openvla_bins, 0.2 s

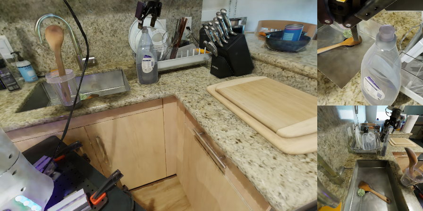R -58 -358 723, -24 70 67, 55 -46 69, 89. Camera 363, -6 -84 -55

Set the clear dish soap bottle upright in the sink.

127 132 131 128 128 128 255
